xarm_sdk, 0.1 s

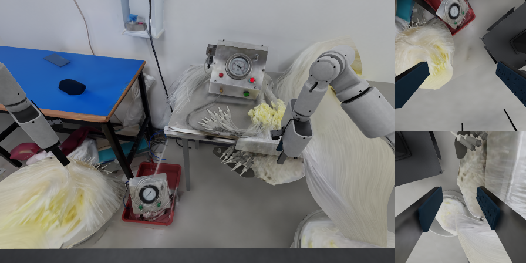R 447 -291 72, -1 -1 -100, 97 -24 -1, 46. L 414 433 129, -4 1 -100, -64 -77 2, 94. Base. Camera 60 -1 601, 68 0 -73, 0 -100 0
right.set_servo_cartesian([447.1, -290.7, 72.0, -179.7, 0.6, 76.2])
right.set_gripper_position(413)
left.set_servo_cartesian([413.6, 433.5, 128.8, 179.1, 2.0, -39.9])
left.set_gripper_position(850)
base.move(0.0, 0.0, 0.0)

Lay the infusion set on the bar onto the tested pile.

right.set_gripper_position(403)
left.set_servo_cartesian([413.8, 433.4, 128.9, 179.1, 2.1, -39.8])
base.move(8.2, 5.0, 1.0)
